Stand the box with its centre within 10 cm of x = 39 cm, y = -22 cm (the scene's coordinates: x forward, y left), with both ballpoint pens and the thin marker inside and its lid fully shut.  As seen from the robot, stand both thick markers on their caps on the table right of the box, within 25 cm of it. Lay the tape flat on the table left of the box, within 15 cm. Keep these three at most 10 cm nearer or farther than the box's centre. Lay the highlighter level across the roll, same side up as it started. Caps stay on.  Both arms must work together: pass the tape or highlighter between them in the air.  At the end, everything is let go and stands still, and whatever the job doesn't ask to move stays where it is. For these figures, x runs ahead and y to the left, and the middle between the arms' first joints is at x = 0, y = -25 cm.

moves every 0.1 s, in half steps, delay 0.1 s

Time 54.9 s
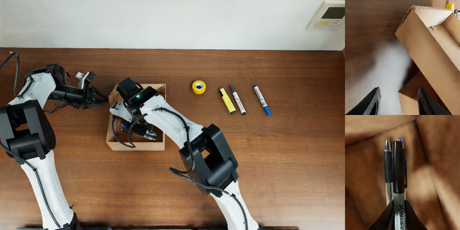C565 R471698330477597509534499594011 L440698357578561510562422492039

R497516503
R497512503
R497512503
R497512503
R497512503
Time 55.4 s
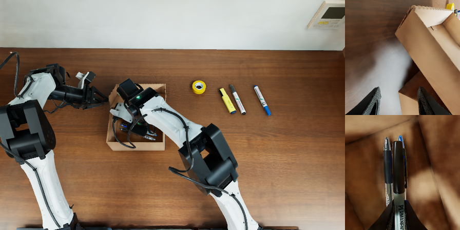C565 R471699330477597509534499594011 L440698357578561510562422492039

R499508501
R499506501
hold
hold
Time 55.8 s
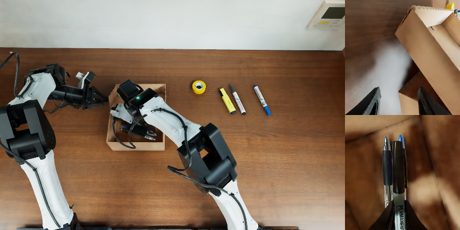C565 R471701330477597509532499595011 L440698357578561510562422492039

hold
hold
R499498501500500500529 L500500500500500500460
R499498501500500500529 L500500500500500500460
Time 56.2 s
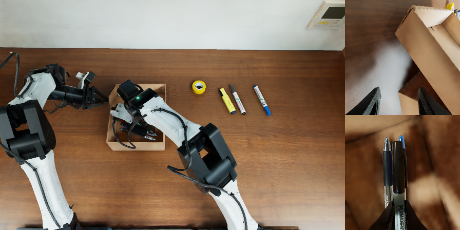C565 R471701330477597509532499595014 L440698357578561510562422492027

R499498501500500500520 L500500500500500500485
hold
R499496501
R499496501
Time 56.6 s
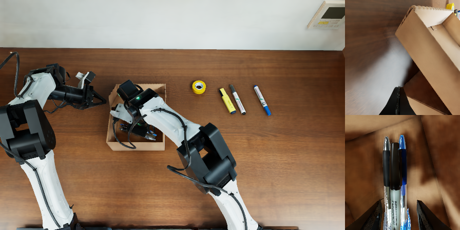C565 R471701330477597508532499595038 L440698357578561510562422492000

R501480501
R501462501
R503434503
R500410506504500504500
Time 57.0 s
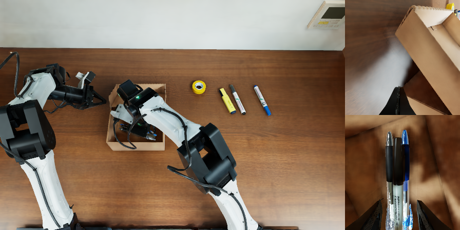C565 R472700329479598506532501595038 L440698357578561510562422492000

R502392507506500506500 L504502499
R502378510509498508500 L508506497
R500376511513498510500 L513508496499498499500
R504374499513490513500 L517512491
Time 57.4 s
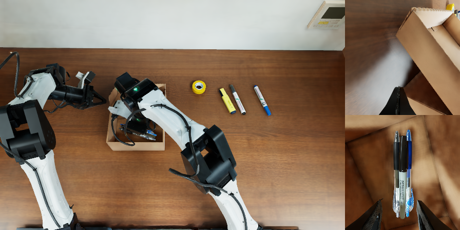C565 R473691328482598503531503595038 L440699357578561511562422491000

R510370484513480513500 L520508491
R510382484511480511500 L520500494
R508402472513472513500 L525498494499498499500
R509424456513464513500 L530498495
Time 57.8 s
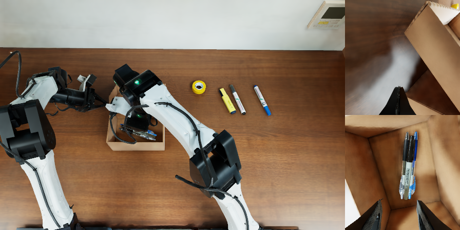C565 R474679325480598502523503597038 L440702356578561511562422493000

R512452439509462508500 L534494494
R506474433509460508500 L534486497500498500500
R502506446504468507500 L534482497
R502524458503476506500 L534478497
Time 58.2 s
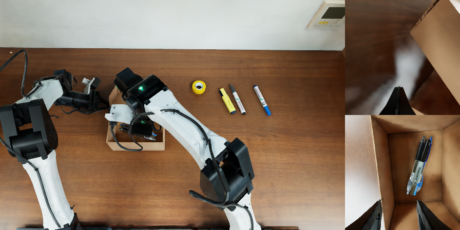C565 R475675317476597501505501600038 L444706356578561511562422494000

R504516473504486504500 L527474498
R505510480504492504500 L524476498
R503500489506496506500 L523476500
R503498491506498506500 L523476500
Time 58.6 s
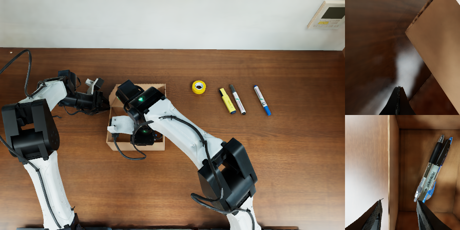C565 R475683314476597498498501600038 L446706355578562511562422495000

R503494491504498504500 L523474500
R503492491504498504500 L520474500
R501490493504498504500 L520474500
R501494493 L520474500
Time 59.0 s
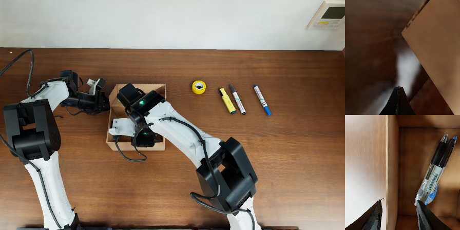C565 R475686313476597498497501600038 L448707355578562511562422496000

R498494493503500506500 L521476498
R500498492 L521474498
R503498491 L520474500
R503492491 L516474501
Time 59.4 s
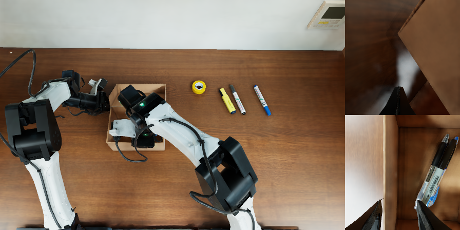C565 R475688314475597499497500600038 L449707355578562511562422496000

R503486491 L513474501
R501486493 L511474500
R501484493 L511474500
R501482496 L511474500
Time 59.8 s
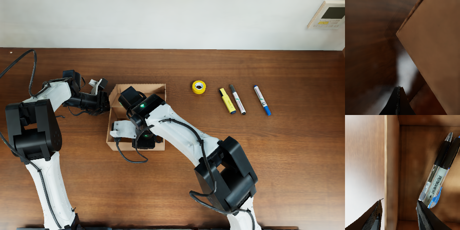C565 R475689313475597498497501600038 L450707355578562511562422496000

R500482497 L510478501
R499486499 L506486500
R499494499
hold
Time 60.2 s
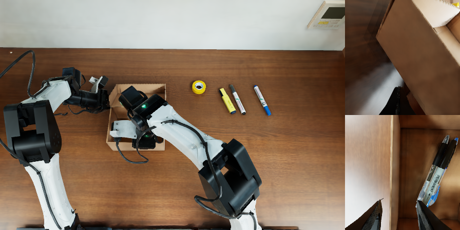C565 R475687313474596500497499600038 L451703356578562512562422494000

hold
hold
hold
R501502501501500499461
R501502501501500499461
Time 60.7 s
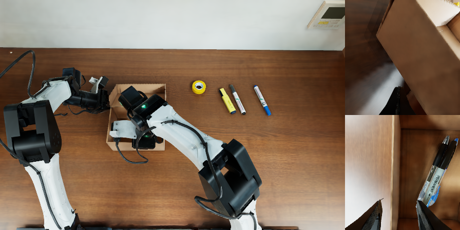C565 R475687312474596500497499600026 L451703355578562512562422494000

R501502501500500500486
hold
hold
hold
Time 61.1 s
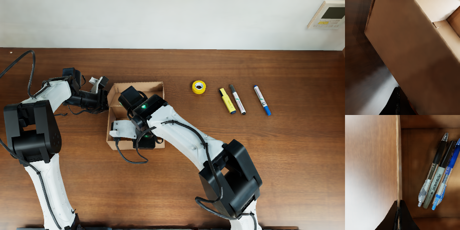C565 R475687313474596500498499600002 L451703355578562512563422494000

L504490513
L507478524
L512460542
L518448556
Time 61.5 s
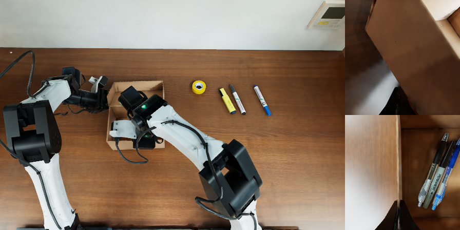C565 R475687313474596500498499600002 L451701356578562512563422495000

L519446555
L520454548
L517458534
L515454528
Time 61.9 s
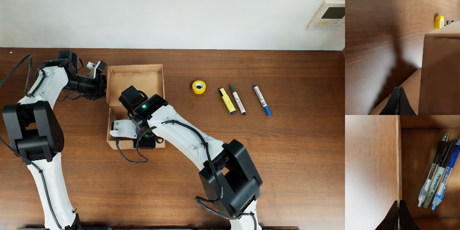C565 R476687313474596501498499600002 L452689364577563513564423494000

R499502496 L514448517
R499502496 L516442510
R499502496 L517442497501502493500
R497502497 L517434488503502494500
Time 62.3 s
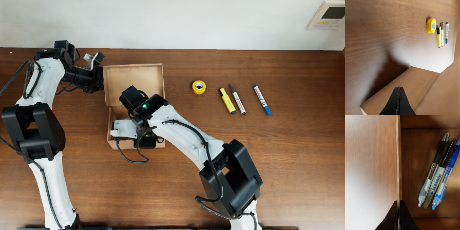C565 R476687313474596501497499600002 L452681365576563512564424495000

R497502497 L515424476504500496500
R497502497 L515412467507502496500
R497502497 L515428473506502494500
R497502497 L514452469503502494500
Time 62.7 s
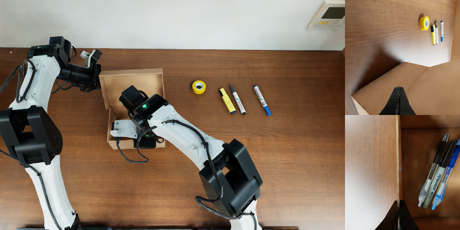C565 R476687313474596501497499600002 L452672361576563513564423494000

R497502497 L511476466
R497502497 L509484465
R497502497 L508480472
R497502497 L507480476
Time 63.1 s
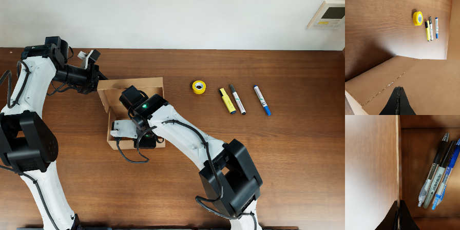C565 R476687313474596501497498600002 L453668356577562512563423495000

L507482482
L504484484
L503486486
L503488486
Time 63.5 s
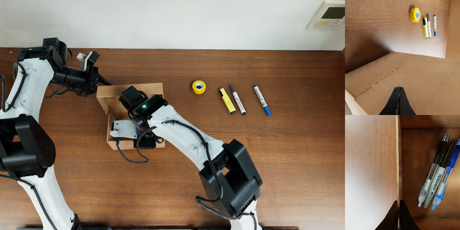C565 R476687313474596500496499600002 L454665353578562512563422495000

L503488489
L503490494
L501494499
hold
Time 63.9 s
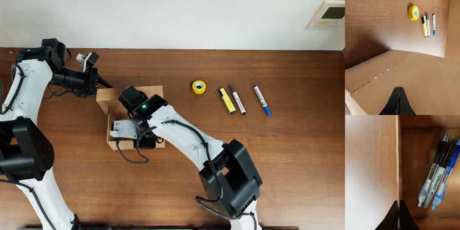C565 R476687313474596500496499600002 L454664351578562512563422495000

hold
hold
R500502500499502499538
R500500500499500499538
R504498504503502497522
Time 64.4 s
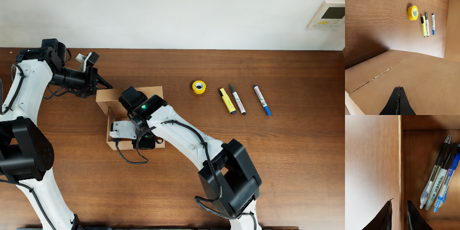C565 R475687312473596498495501600028 L454664351578561512562422495000

R507492515506504497500
R510492515508504497500
R509492517508504497500
R517462514507504498500
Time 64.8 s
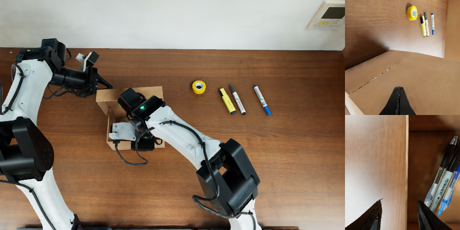C565 R474688311473596497495502600039 L454664351578561512562422494000

R526434511506504500500
R526406508506502503500
R513412518511502508500
R530420521514502514500
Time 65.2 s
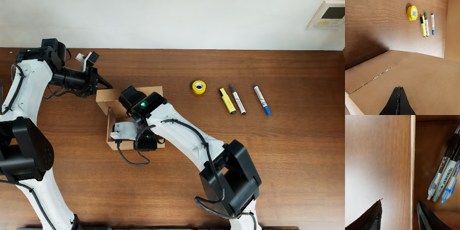C565 R478683310477597495497505600039 L454664351578561512562422494000

R555434512511504514500
R578442503507504513500
R586456497504506513500
R585470493503506514500
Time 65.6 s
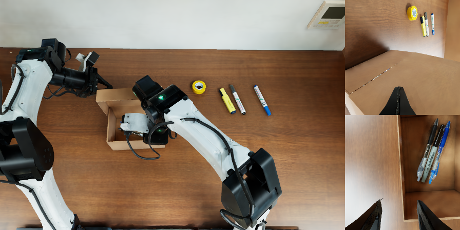C565 R487674312473596501502500600039 L454664351578561512562422494000

R585482493502508516500
R555484495503502514500
R552492504504508513500
R558500512504516513500
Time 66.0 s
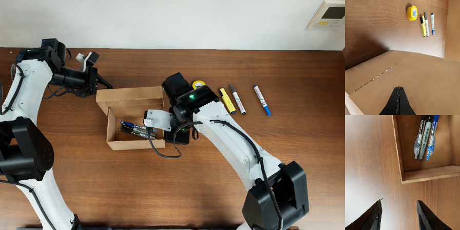C565 R500673313468595503510500600039 L454664351578561512562422494000

R565504510503522511500
R570504520504526513500
R567504523504530513500
R557504519503526511500
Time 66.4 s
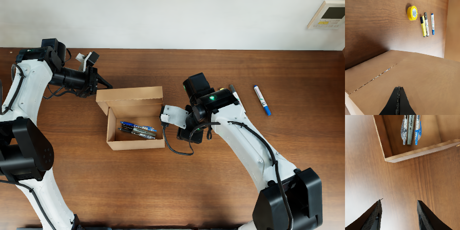C565 R511675317465593509523499597039 L454664351578561512562422494000

R544506532502530510500 L503498486
R533508549503532508500 L504494473
R528508549502530507500 L504492470
R525518558497532506500 L504490465500500503500
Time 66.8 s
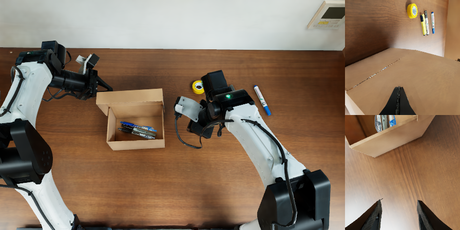C565 R518676324464592517538497592039 L454663348578561512562422494000

R521520573499534504500 L505496458497500506500
R519514580501534504500 L505500455496500507500
R521510585503536503500 L505506455497500511500
R522510589504538501500 L508512452496500516500
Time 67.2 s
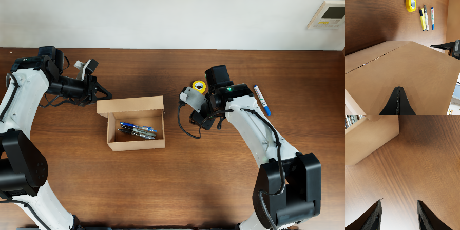C565 R521680333466591521552500585039 L455662341577562512563423494000

R522510586504538501500 L509516453495498517500
R525512586501538501500 L509522456493498518500
R529514590501540501500 L508530455492498520500
R529512587504538501500 L505534458490498519500
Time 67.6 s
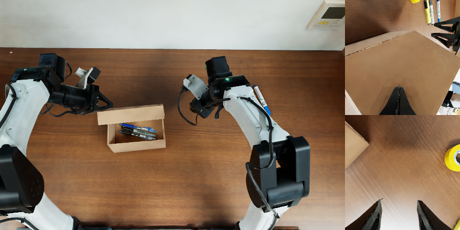C565 R523683346469591527566500575039 L457663334573567512568427493000

R529514587503540500500 L504540459490496519500
R528512589503540500500 L504544462492496520500
R528512586503538500500 L504544465490496519500
R526510568503532500500 L502552469490496519500
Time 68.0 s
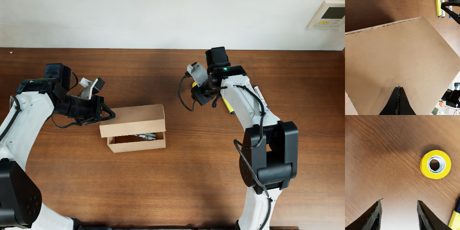C565 R526686359475591533579499562039 L458667327567573511574433493000

R525508552503526500500 L500556475492496517500
R522504541503520500500 L498556476490496516500
R519502535503516500500 L500548480492496514500
R517502531501514499500 L498540484493496513500
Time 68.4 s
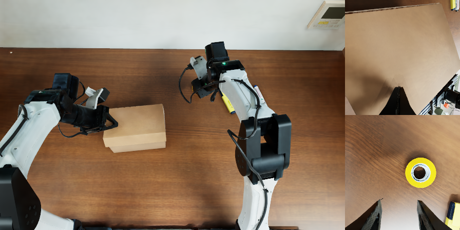C565 R527687366478591536585500552039 L459675322563577510578438494000

R516504527501512499500 L498534487493496510500
R516504521501510499500 L498528490494498509500
R516504521501510499500 L497526492494498509500
R516504524501510499500 L498524493496498507500
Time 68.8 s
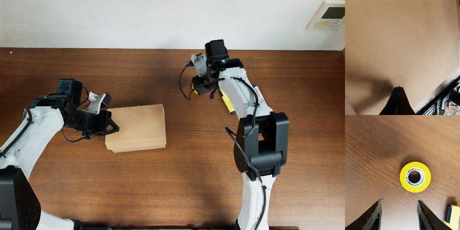C565 R528688369480590537588500548039 L459679321560579510580440495000

R517504525501510499500 L497526494496498507500
R519506524500512500500 L498526493494498506500
R517506520500510500500 L499522496494498506500
R516504515501508499500 L499518496494498506500
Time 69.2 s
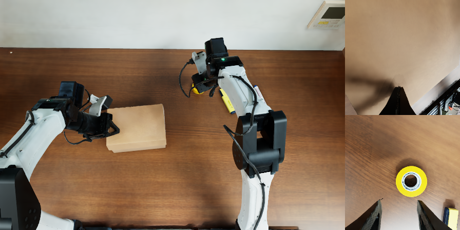C565 R528688372481590538589500545039 L459681320559580510581441495000

R514502511 L499514499494498506500
R513502510 L500514497494498506500
R513502510 L500512497494498506500
R511502508 L499512499494498506500
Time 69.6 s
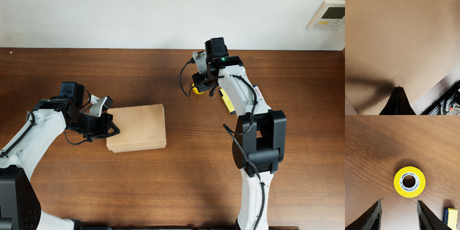C565 R529688372481590538590500544039 L459682320559580510581442495000

R510500510 L497510497496498504500
R506500508 L499510499
R503500506 L499508499
L499508499
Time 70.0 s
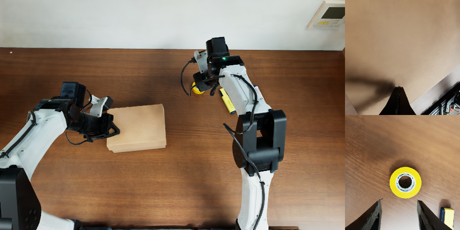C565 R530689373483590539590499543039 L459682320557581510582443496000

L499508499
L499508499
L499506499
L499506499
L499506499
L499506499
L499506499
L499506499
L499506499
L500504500
L500504500
L500504500
L501504499
L501504499
L501504499
L501504499
R501510504500500500540 L500474500496498499500
R502520507500500500540 L500444500
R503518506497500500523 L499444504
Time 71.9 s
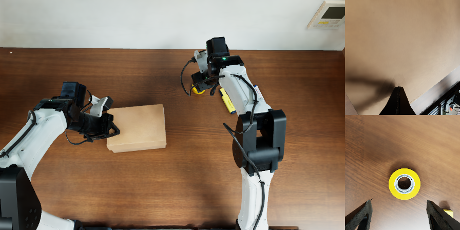C565 R530689374483590540591499542069 L459682318557582507582443499000

R502538510497500500505 L506428525507496493500
R500548517 L510424527504494490500
R499556518 L515422528503492489500
R499552513497502500500 L516428527504492487500
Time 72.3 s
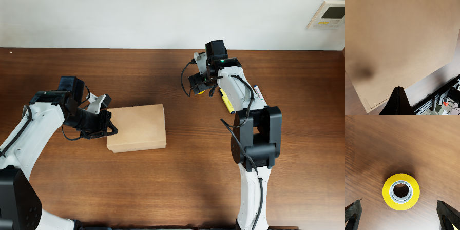C565 R531696377483590540591499542083 L458677318556583504583444503000

R499530510 L516440521504494487500
R497510509 L520440520503494486500
R497500509 L521440518501494484500
R497500509 L523438520504494484500
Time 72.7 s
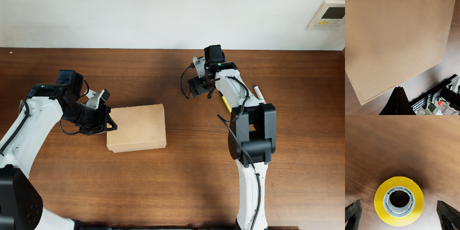C565 R531702378483591538591499542083 L459672320557582503582443507000

R497506506 L520440520504494484500
R497508503 L519442518503494486500
R497506503 L519444515503494486500
R497504503 L519444515503496486500
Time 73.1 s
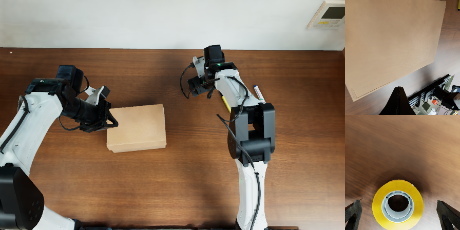C565 R531703379483591539591499541083 L460669321558581502581442511000

R497504503 L519444515504496487500
L516450515507498487500
L513456513508498489500
L513460510508498489500
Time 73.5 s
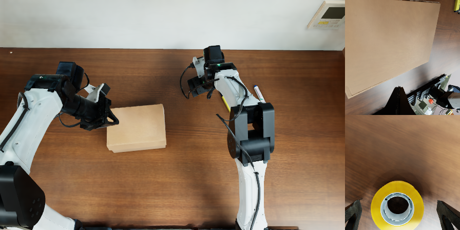C565 R530704379483591539591499541083 L461667322559580501580441514000

L511460511508498489500
L511460511508498489500
L510460510508500489500
L509466508508500491500
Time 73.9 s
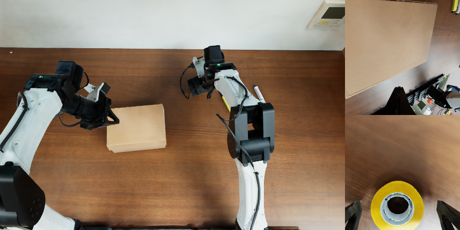C565 R530704379483591539591499541083 L462666322561579502578440514000

L504476504506500494500
L501484501
L500488500
L499492499
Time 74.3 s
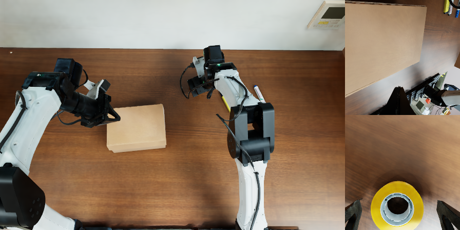C565 R530704379483590539591499541083 L463663323563577503576437513000

L499494499
L499494499
L499496499
hold
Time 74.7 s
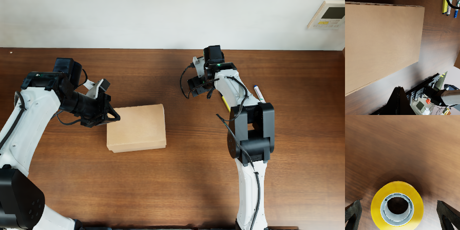C565 R530704379483590539591499541083 L463662323564577504576436512000

hold
hold
hold
R500500500500500500460 L499502501501500501540
R500500500500500500460 L499502501500500500540
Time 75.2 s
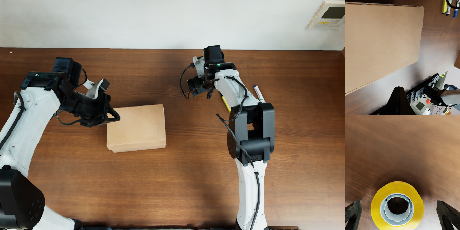C565 R530704379483590539591499541072 L463662323564577504576436512008

R500500500500500500481 L499502501500500500540
R500502497500500500490 L500502500500500500540
R500500497500500500490 L500502500500500500537
R500500497500500500490 L500502500500500500517
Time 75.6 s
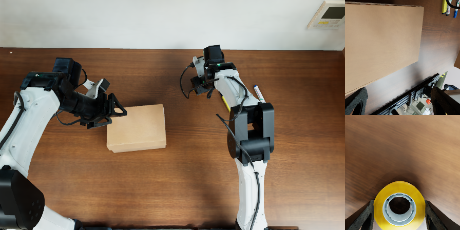C565 R531704379483590540591499541054 L463662323564577504576436512074

R501502496
R501502496
R500502494
R500502494
R501472487500500503490 L506498503494496497500
R503442480500500506490 L510494507489492494500
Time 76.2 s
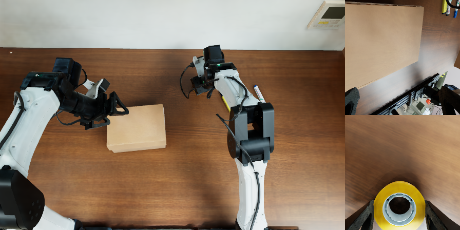C565 R531704380483590540591499541054 L463662323564577504576436512084

R503418475502500510490 L514490514484490490500
R490400468507502524490 L520486520480486486500
R478390465515504539490 L527492524474484483500
R470394457516504549490 L531496522469482481500
